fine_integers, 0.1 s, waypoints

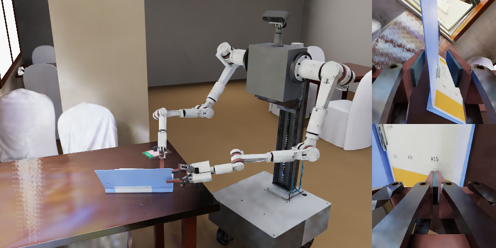R 714 -165 24, 35 47 -81, -47 -66 -58, 0. L 831 79 120, 79 -59 -16, -40 -70 59, 35. Base. Camera 1574 1204 864, -56 -75 -34, -80 60 0
71386,-16454,2381,-24182,7786,-2632,0,83123,7948,11990,19408,65,13183,3454,0,0,0

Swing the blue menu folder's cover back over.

71120,-16519,2195,-24358,7810,-2378,0,82564,7261,12635,19535,-605,13658,3419,-2,-3,6
